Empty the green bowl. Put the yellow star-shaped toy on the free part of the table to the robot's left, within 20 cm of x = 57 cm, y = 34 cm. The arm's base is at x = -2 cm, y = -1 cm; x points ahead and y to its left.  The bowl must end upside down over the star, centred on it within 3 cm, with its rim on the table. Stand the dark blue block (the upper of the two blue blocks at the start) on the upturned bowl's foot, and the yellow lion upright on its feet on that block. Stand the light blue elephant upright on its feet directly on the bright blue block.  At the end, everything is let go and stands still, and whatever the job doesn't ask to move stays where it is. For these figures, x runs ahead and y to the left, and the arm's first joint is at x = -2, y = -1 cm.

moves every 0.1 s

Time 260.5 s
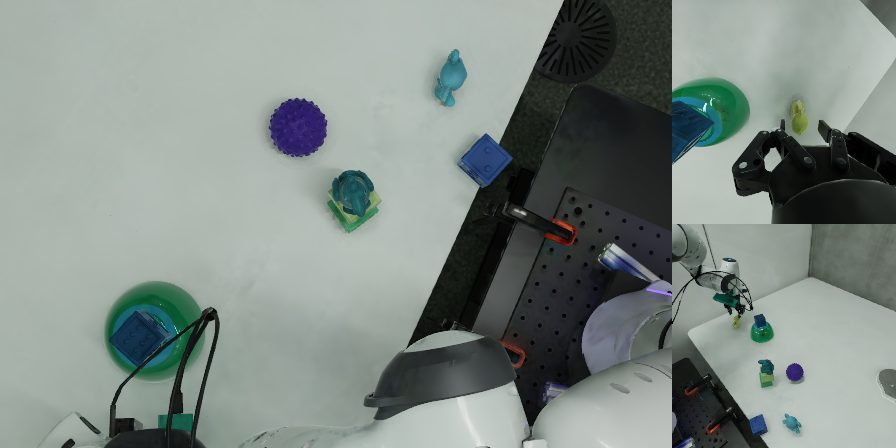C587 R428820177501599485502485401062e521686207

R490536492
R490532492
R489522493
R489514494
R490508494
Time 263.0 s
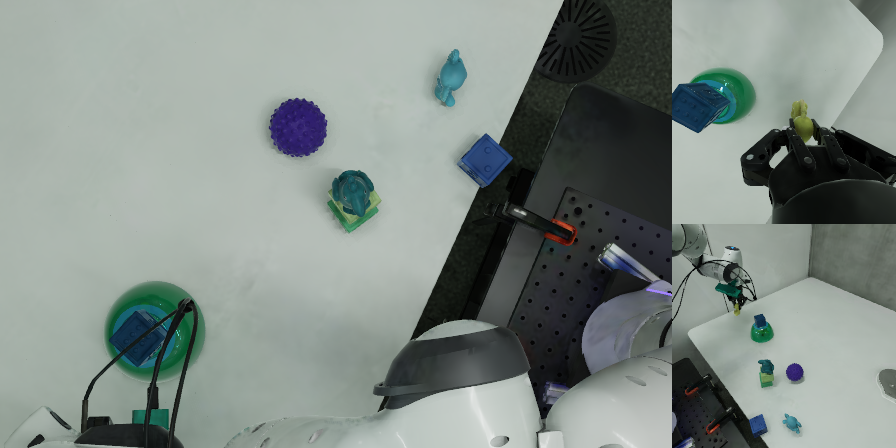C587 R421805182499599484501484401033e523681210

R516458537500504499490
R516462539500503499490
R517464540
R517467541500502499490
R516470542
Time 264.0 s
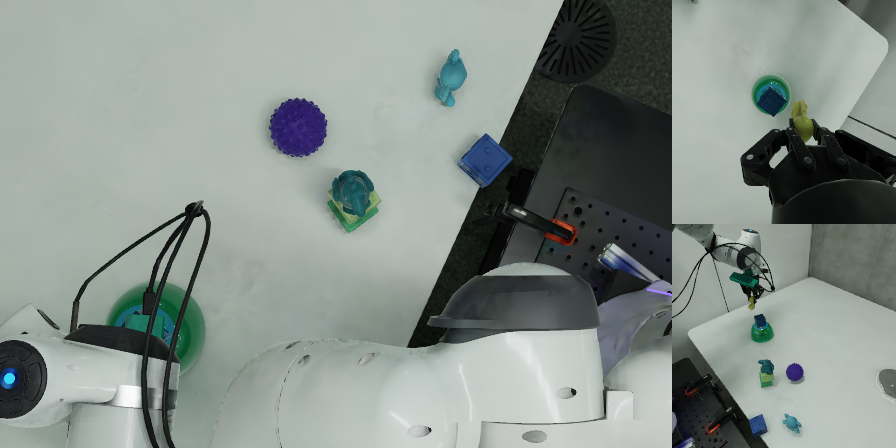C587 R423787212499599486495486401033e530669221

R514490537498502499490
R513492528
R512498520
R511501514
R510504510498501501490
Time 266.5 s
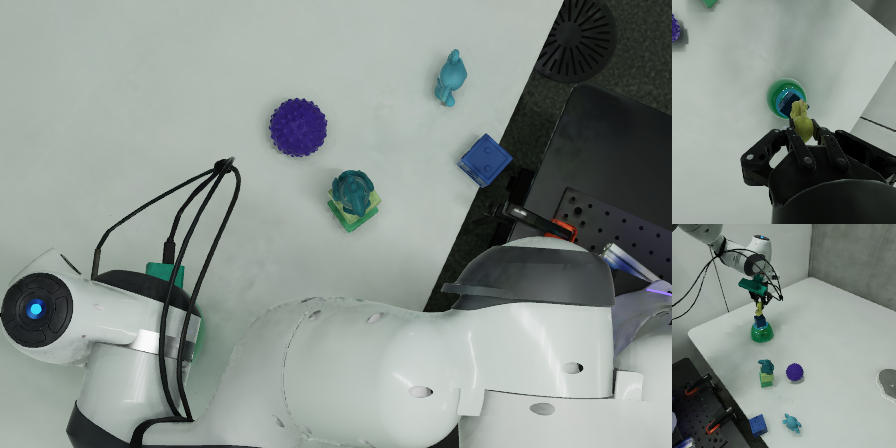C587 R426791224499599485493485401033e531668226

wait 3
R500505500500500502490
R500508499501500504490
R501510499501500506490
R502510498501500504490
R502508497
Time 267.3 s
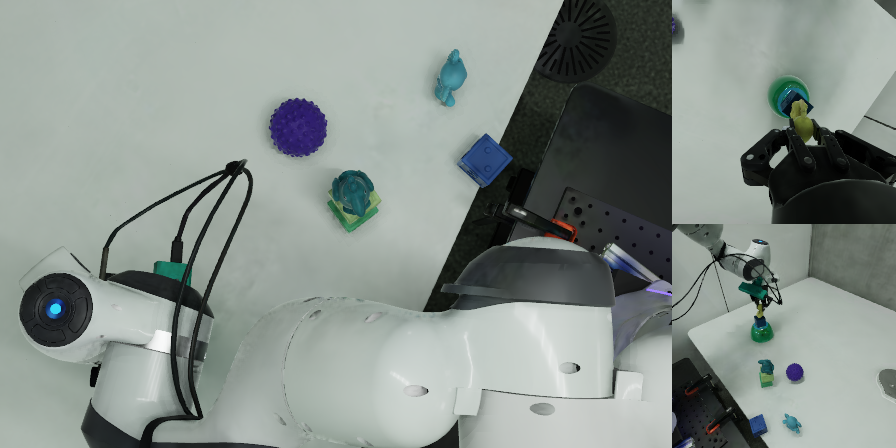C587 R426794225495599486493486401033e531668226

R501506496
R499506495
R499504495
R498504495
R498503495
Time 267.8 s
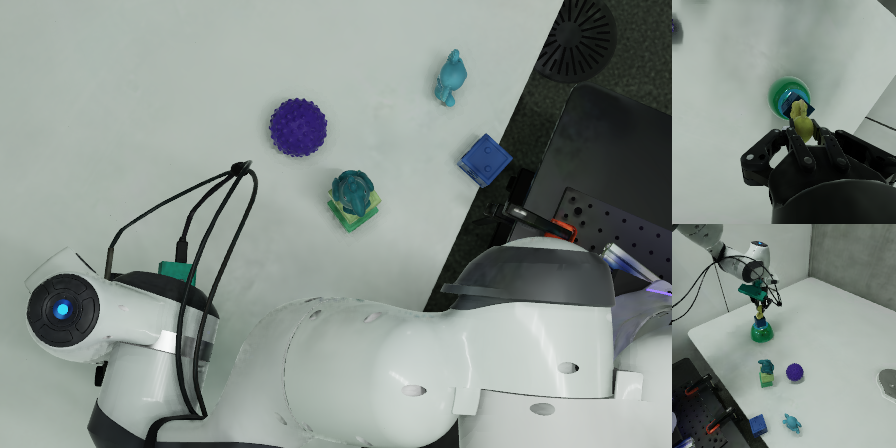C587 R427795225494599486493486401033e531668226

R497502495
R497502495
R497502495
R498502496
R498503498
R499503499
R499502500
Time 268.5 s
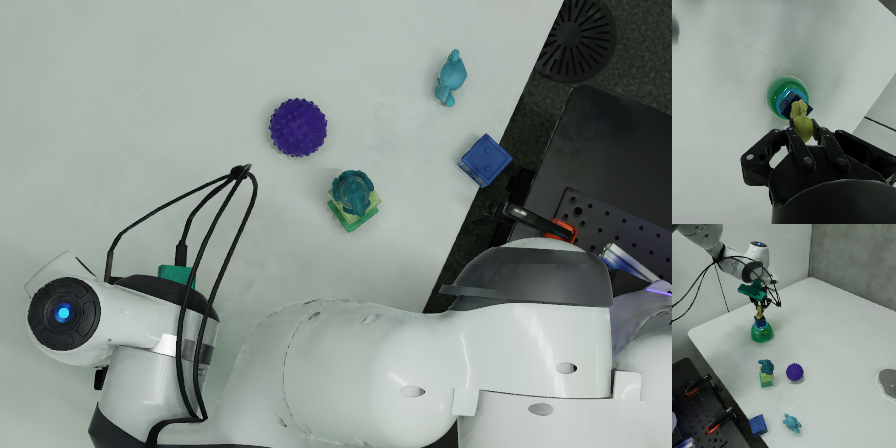C587 R427796224494599486493485401033e531668225

hold
hold
hold
R499499500500500500527
R499499500500500500527
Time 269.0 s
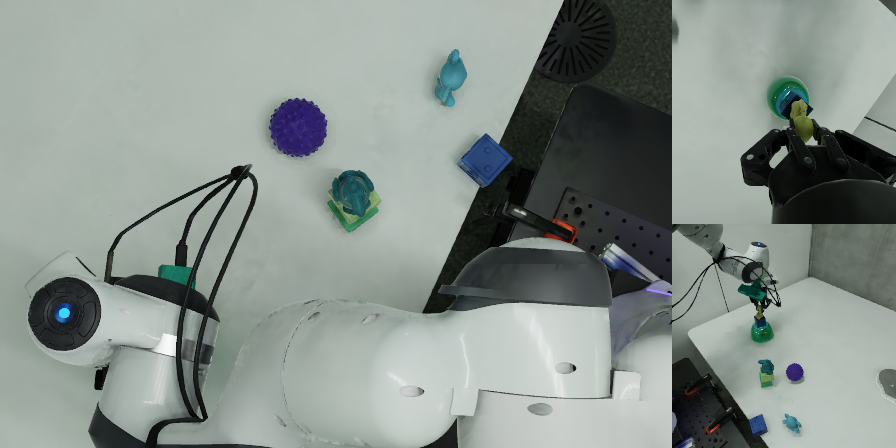C587 R427796224494599486493485401037e531668225

R499499500500500500527
R499499500500500500519
R499485500500500500510
R499471500
R500457500
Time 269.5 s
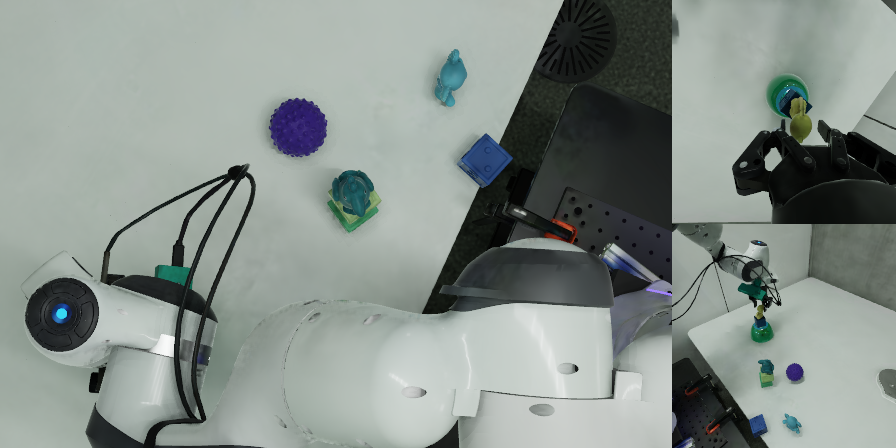C587 R425794224492599486494485401061e531667225

R504447500
R513445506499505497500
R521448513498510496500
R531460523498514495500
R541471529497516495500
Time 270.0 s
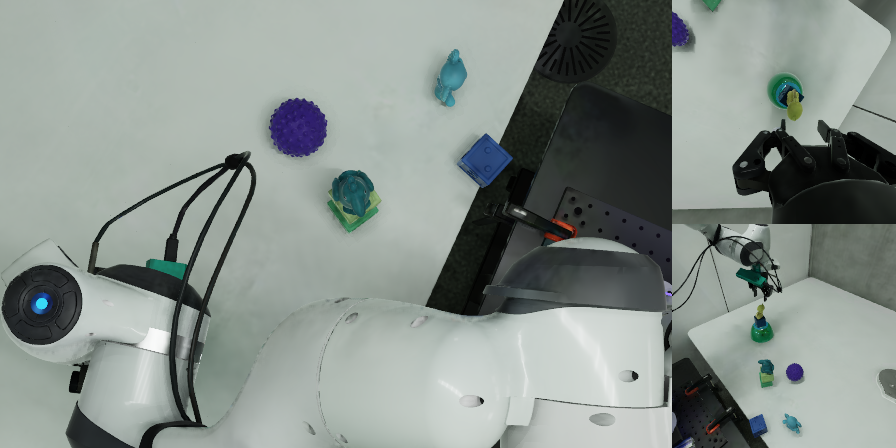C587 R426777227491598484487483402060e538660226

R549481533497516495500
R553487534497517494500
R554490534497517494500
R553492533497517495500
R553494531497517495500
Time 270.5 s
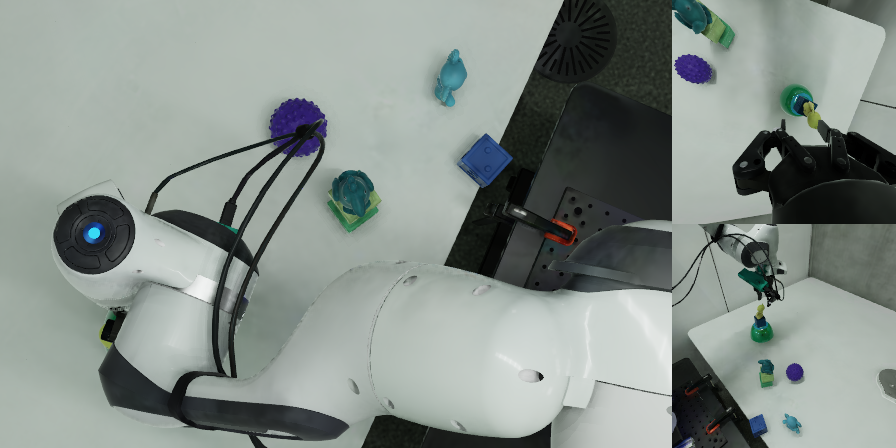C587 R439774240493598482469481407060e546653228

R552495531497517495500
R551497531497517496500
R550498531497517496500
R549499531497517496500
R548500531497517496500
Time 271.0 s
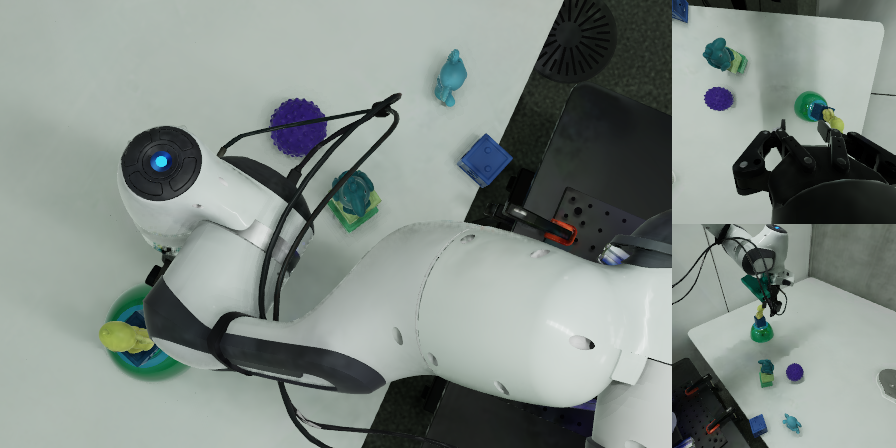C587 R454775253494598480452479415060e553649231

R547501531498518496500
R547502530498518496500
R547503529498518496500
R546503529497517497500
R546504529497517497500
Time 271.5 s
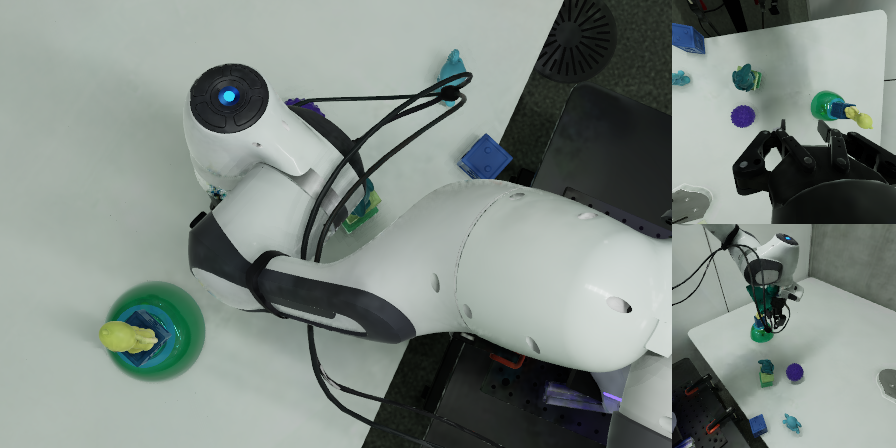C587 R468778265494597478436479426060e558646234

R545504529497517496500
R545505529497517496500
R544505528497517496500
R544505527497517496500
R544506527497517496500
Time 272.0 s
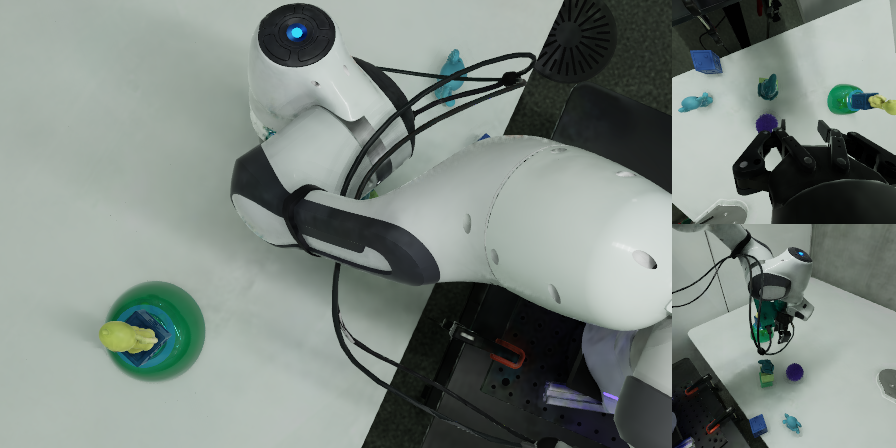C587 R482781278494597475423480439060e561646237

R543506527497517495500
R543507526497517495500
R542507526497517495500
R542509525497517495500
R542510525496517495500
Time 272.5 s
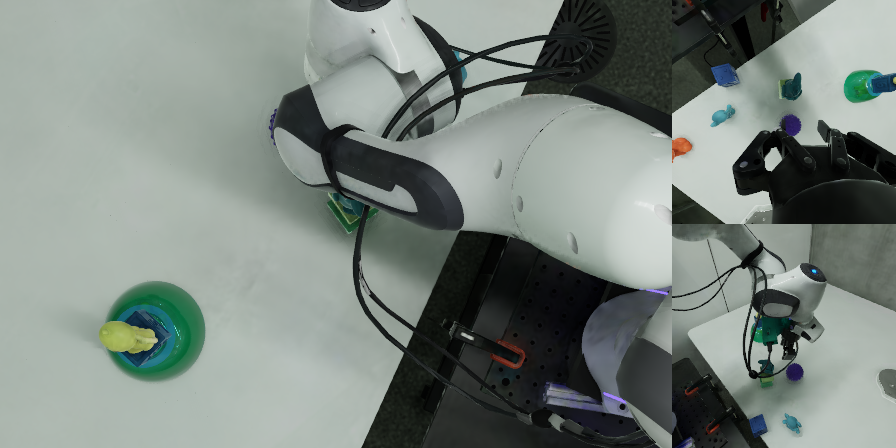C587 R495785290493596475413482455060e563646241

R542512526496517494500
R541514526496517494500
R541515526495517494500
R540516525495517494500
R540516525495517494500
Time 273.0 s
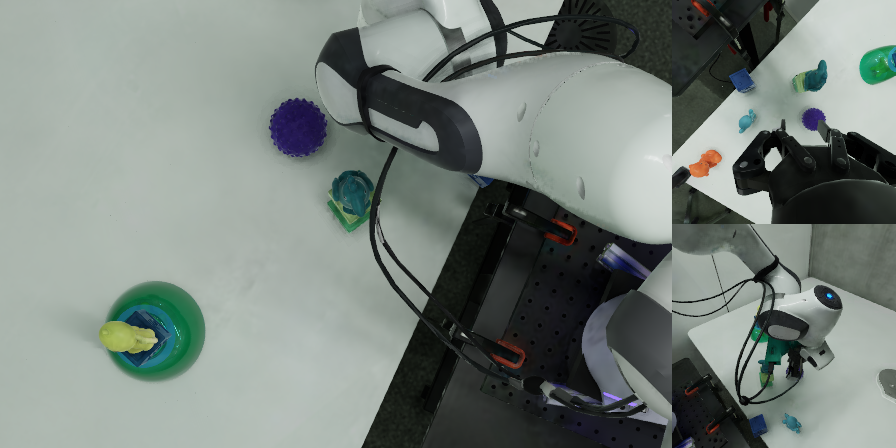C587 R509790301493596473405485472060e563647246

R538517525494516493500
R537517525494516493500
R535518527494516493500
R535519528494517493500
R535520527494517493500
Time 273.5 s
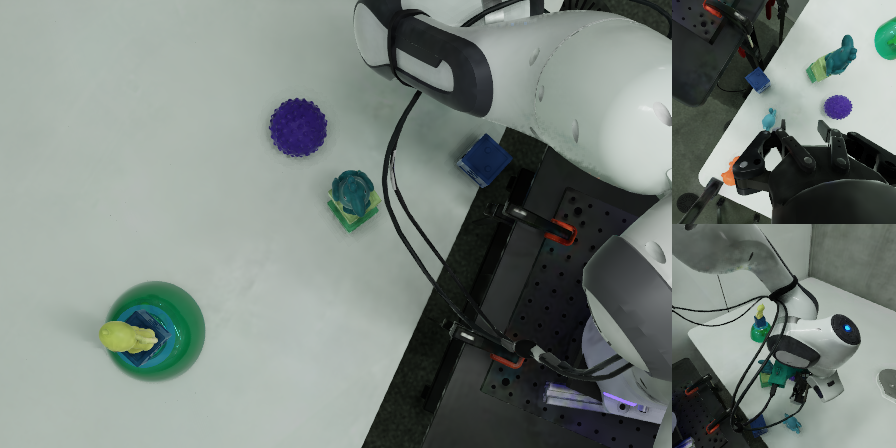C587 R523796312493596471401490490060e561651252

R535521527494517493500
R533522525495516494500
R529522521495514494500
R522518516495512495500
R517517511495510495500
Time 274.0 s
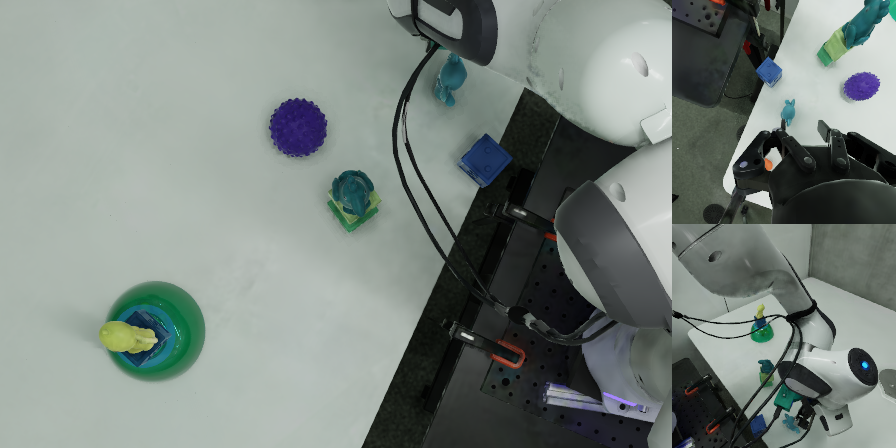C587 R534804321494595470400495505060e559656259

R513515508495509496500
R511513506496509497500
R510511504496508497500
R508510502496507497500
R506509500496506497500
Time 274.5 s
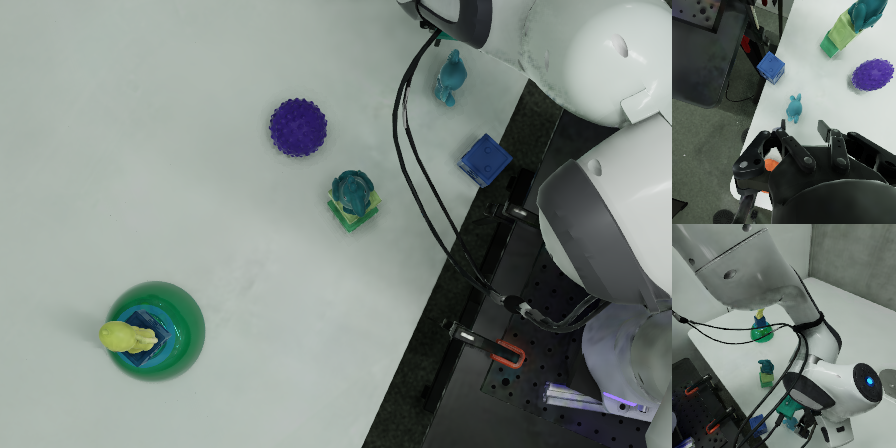C587 R537809323494595469401498511060e557660263

R504509498496506498500
R503510497497505498500
R503509497497505498500
R503507498497504498500
R502504499498504499500
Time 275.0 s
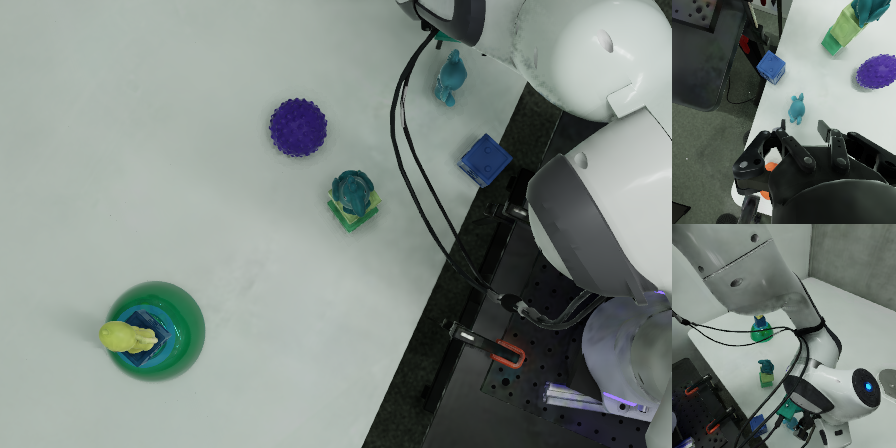C587 R538812322495594468401499513060e555662264

R501502499498504499500
R501501499498504499500
R501501499498504499500
R501501499498503499500
R501501499498503499500
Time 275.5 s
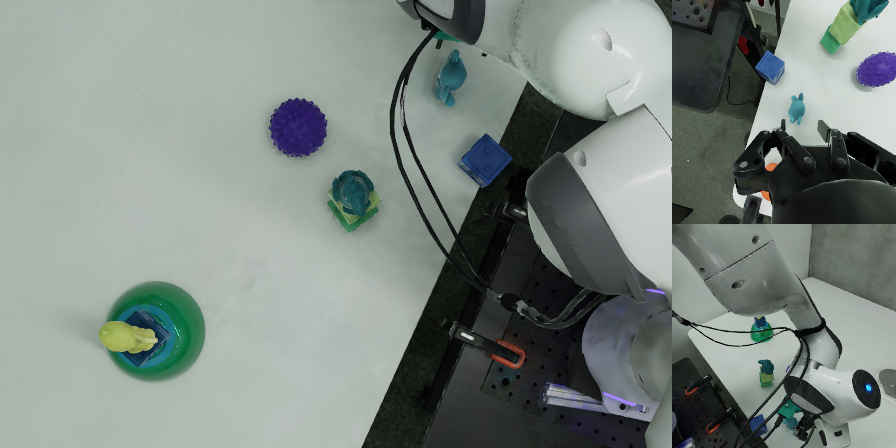C587 R538812323494594467401500516060e555662265

hold
hold
hold
hold
hold
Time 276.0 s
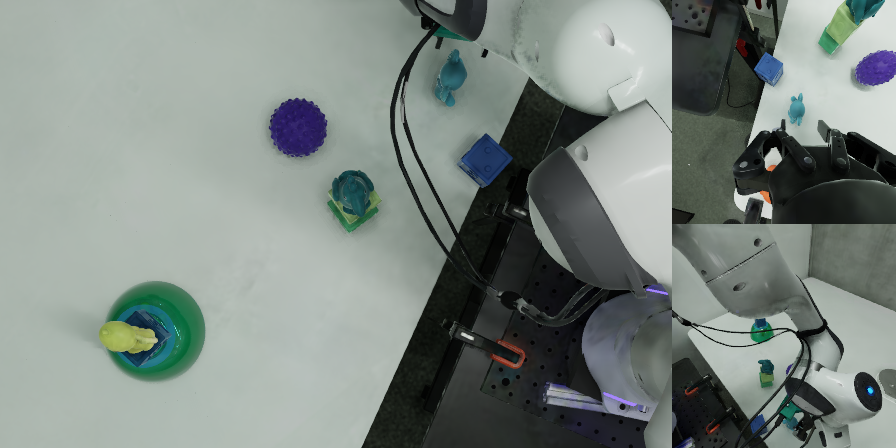C587 R538812322494594466402500518060e556662265

hold
hold
hold
hold
hold
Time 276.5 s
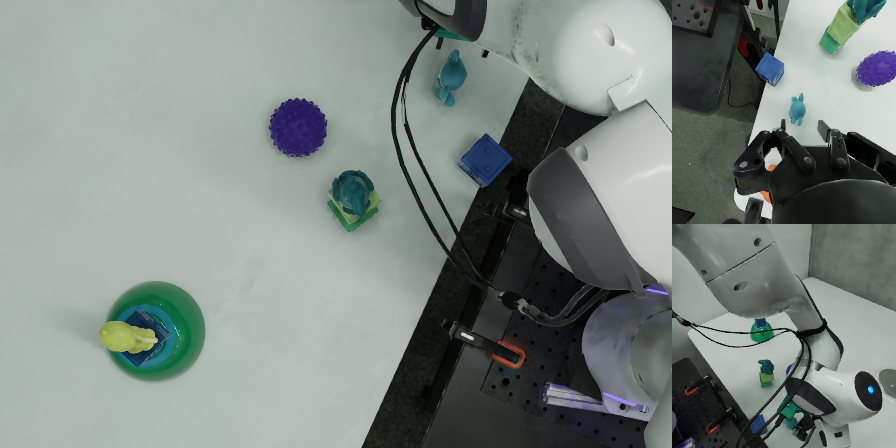C587 R538812322495594466401500517060e555663266

hold
R500512492500497500500
R499525485500494500500
R499538481500495500500
R500548481501495501500
R501545485502497501500
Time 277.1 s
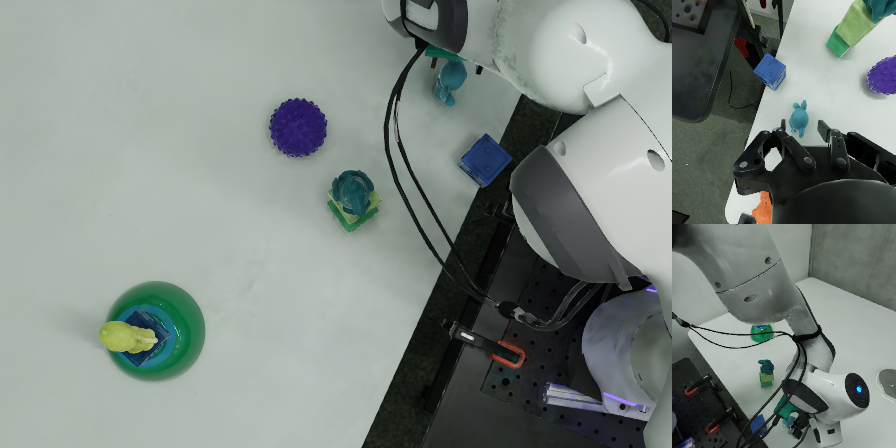C587 R537821317498593464401502513060e553666267

R502538489502499502500
R502524495503499502500
R500512500503500503500
R499504504503500503500
R498501505503500503500
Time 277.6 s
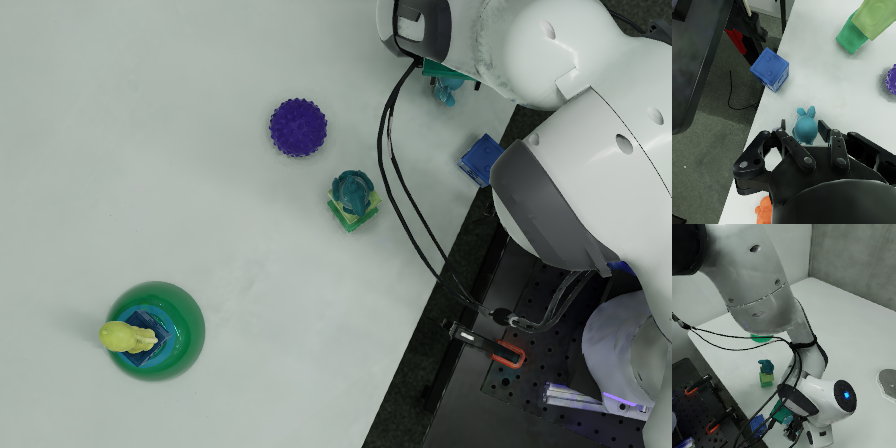C587 R538829314499593464401504512060e550671270

R499501504503500503500
R499501504503500503500
R500501502502500503460
R501502499501499502460
R502501498500499501460
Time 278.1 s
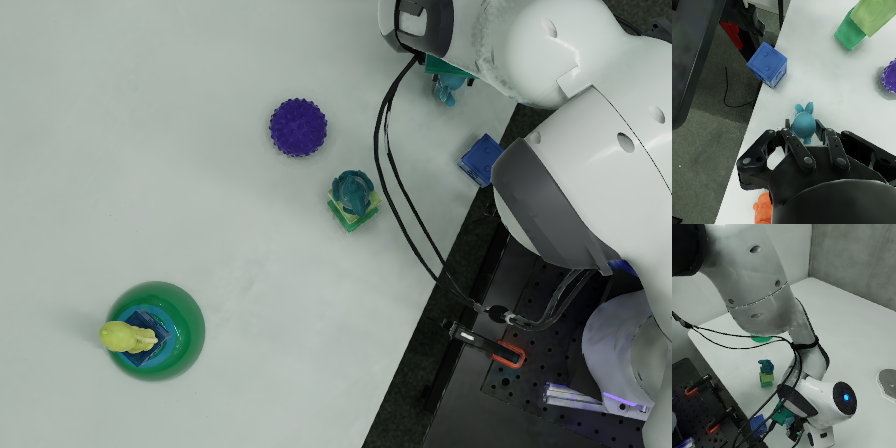C587 R538829315496594466401500512043e550671270

R502501497500500500460
R500501498500500500462
R499501498500500500464
R499493497500499500464
R499485498500499500464
R500473495501491500490
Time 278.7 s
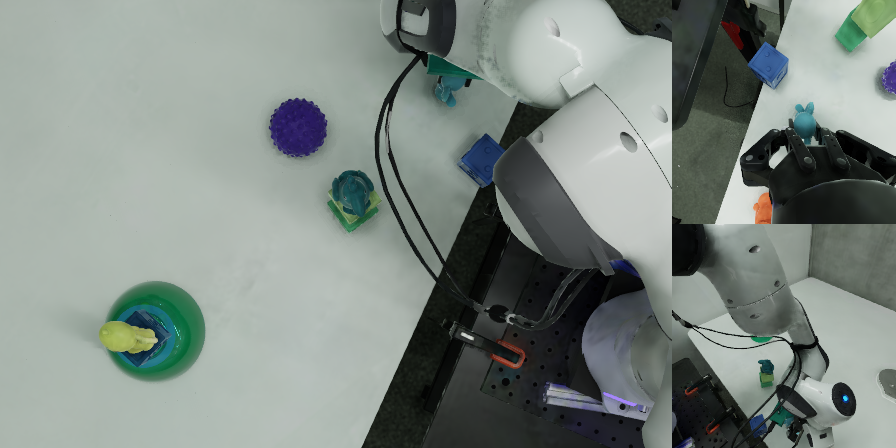C587 R538828315496594466401500511036e551670269

R502461494502484500490
R505454489503477500490
R508450484503474499490
R512451478503472499490
R515453474502472499490
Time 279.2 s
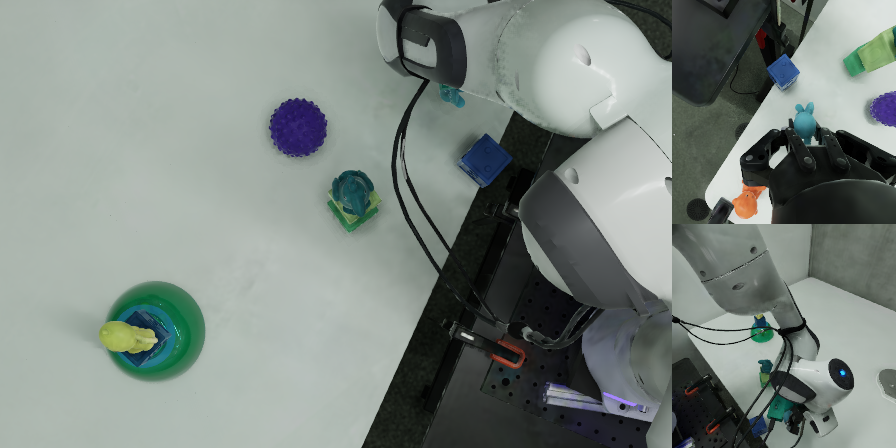C587 R538816312504595469401499484036e554661262

R517457471502472499490
R519460470501472499490
R520463468501472498490
R520466467501472498490
R520471465501472498490
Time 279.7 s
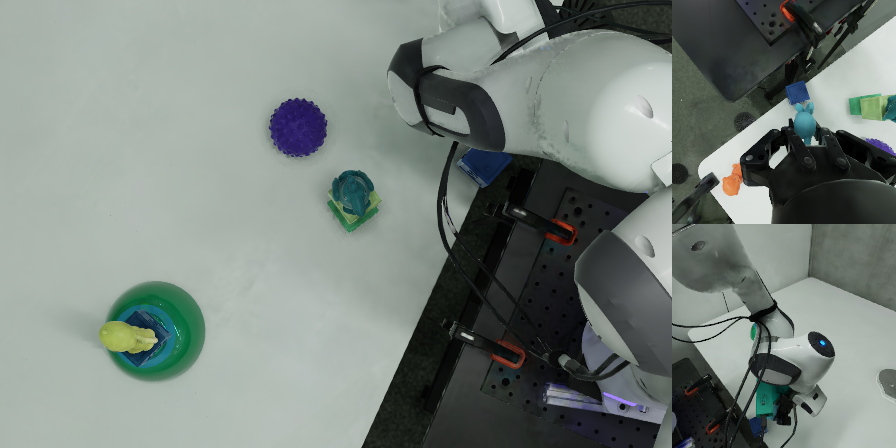C587 R543806301515595473413500450036e561650251

R521476463500472499490
R521487464499472499490
R519495467499474499490
R515499477499480499490
R511505486499484499490
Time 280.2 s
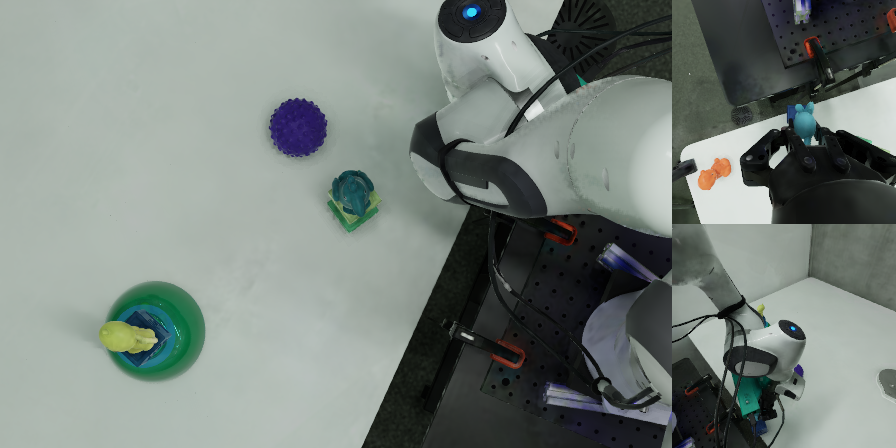C587 R549804289524594477432499426036e567645245

R507508494500486498490
R505510499500487498490
R504511501500488497490
R504512503500492497490
R504511504501495497490
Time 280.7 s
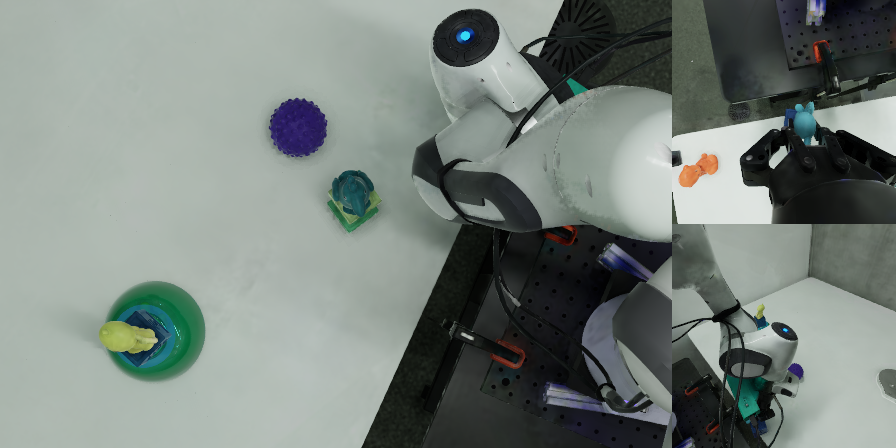C587 R550807286526594479442498419036e565646245

R503511505501497498490
R502510506501498498490
R501510506
R501507506
R500504506
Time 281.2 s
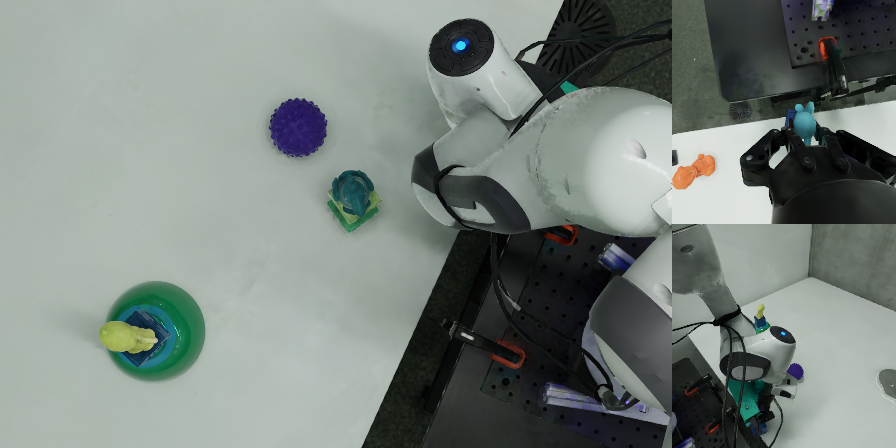C587 R551811286528594481444499417036e561648247

R500502506
R499500507
R499500507
R499500507
R499500506
R500500505
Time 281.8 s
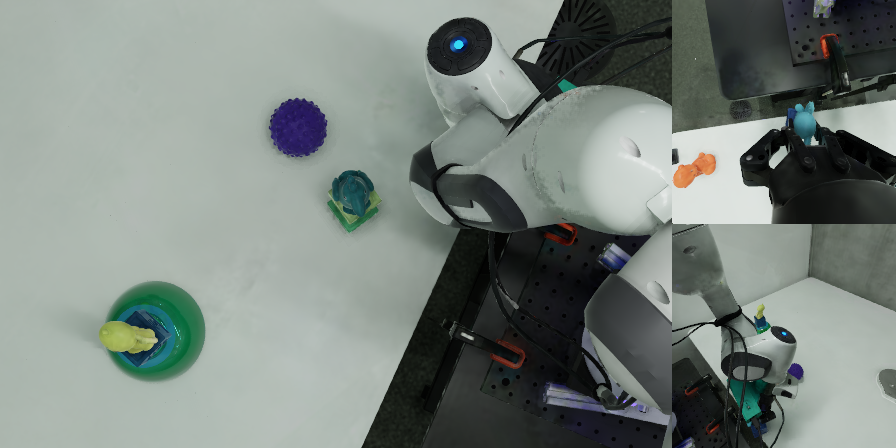C587 R550811287528594481444500417036e561649247

R501500503
R502499501
R502499500
R502498499
R501498499
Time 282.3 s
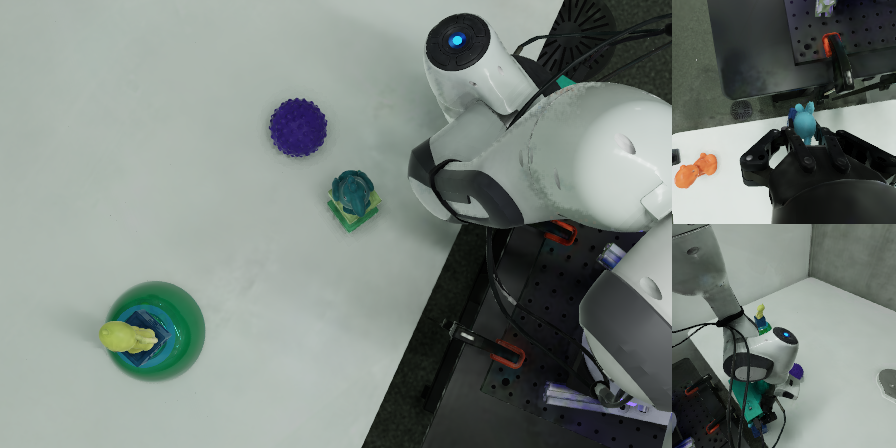C587 R550811288528594481444500417036e560649247

R500499499
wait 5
R499503498
R498506498500500499490
R498508497
R498511498
R498513499
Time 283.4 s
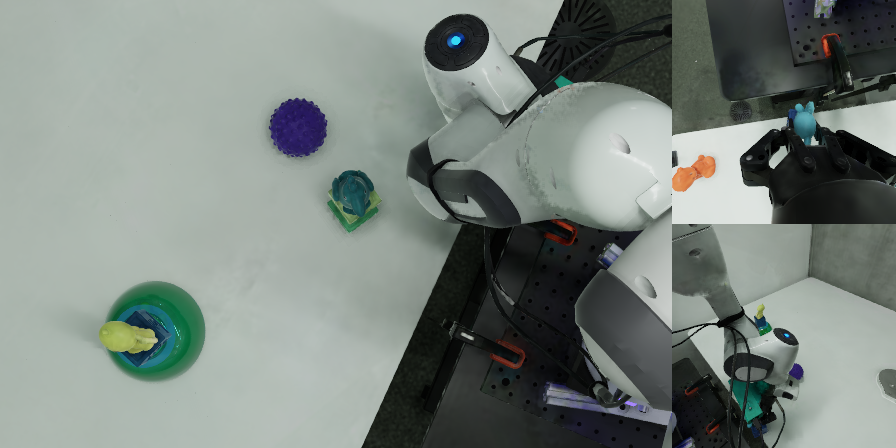C587 R551812287529594480444500417036e559650248

R498514500
R498514501
R498512502
R498510503
R498507503
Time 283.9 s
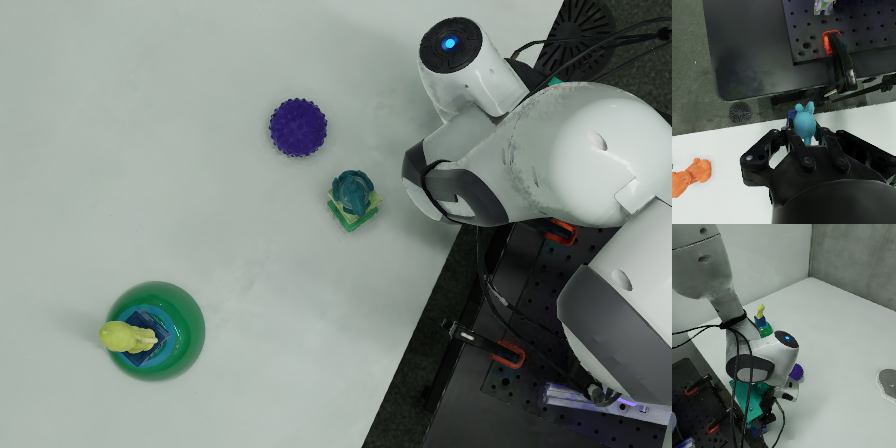C587 R551815287530593479444500417036e557652249

R498506503
R498505503
R498505503
R499505502
R500504501
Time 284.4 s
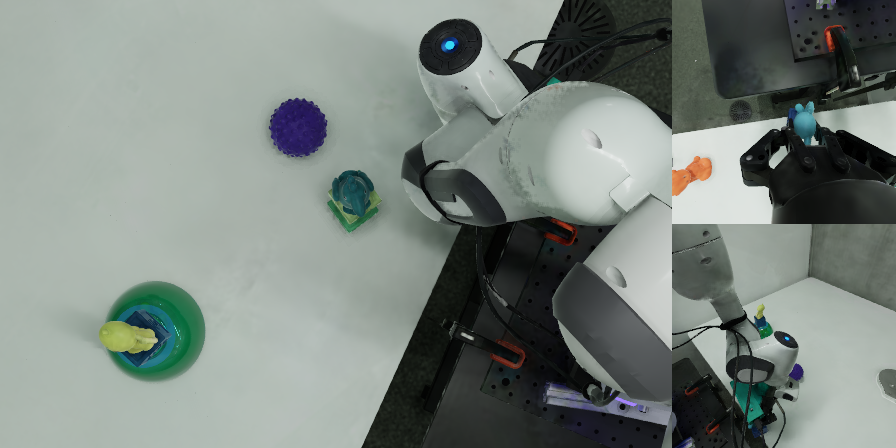C587 R550815287530593480444500417036e556652249

R500502500
hold
hold
hold
R500499500500500499527
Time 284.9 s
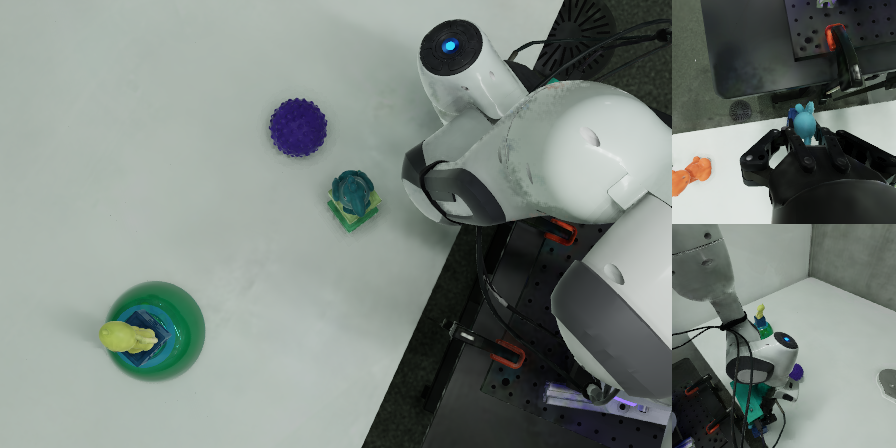C587 R550816287530594480444500417036e556652250

R500499500500500499527
R500499500500500499527
R500499500500500499518
R500485500500500500510
R500471500
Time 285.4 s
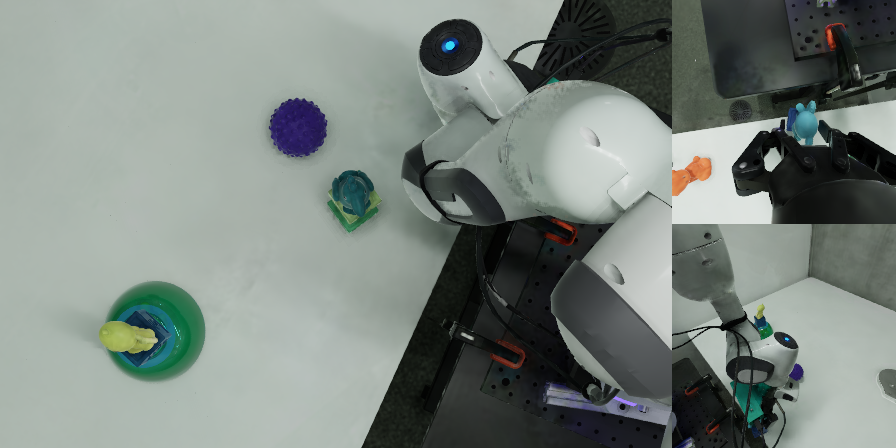C587 R550816288529594481444501417063e557652249

R500457500
R501445498
R501439495
R502437492
R503438489500501499525
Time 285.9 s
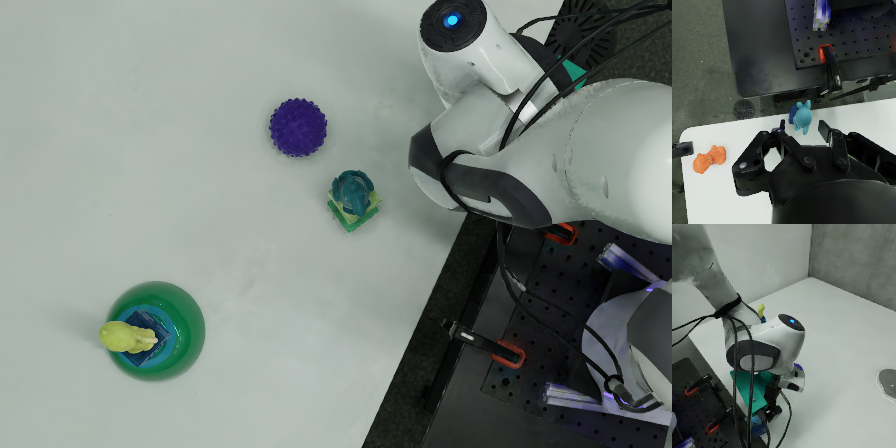C587 R549800290530594481445500417064e569644243

R505441488500501499525
R505446488500501499522
R506451488500501500513
R506458489
R507464489
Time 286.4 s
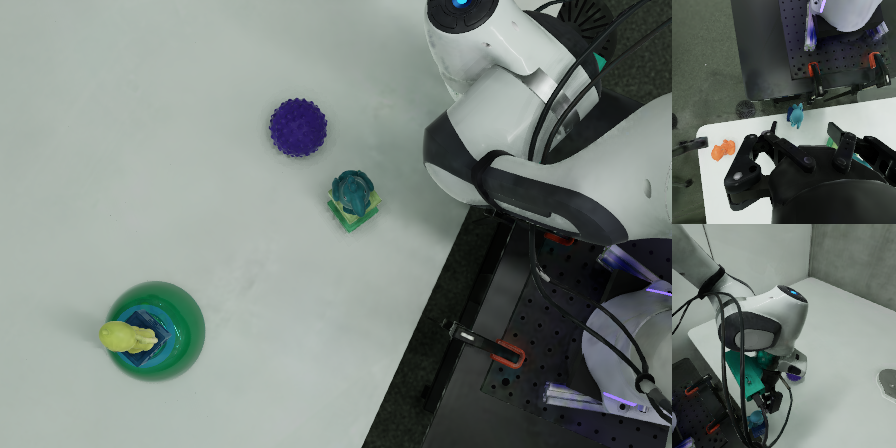C587 R548783290529594480444499417088e584639236

R508475490
R508484491
R508491492
R509495493
R506496494
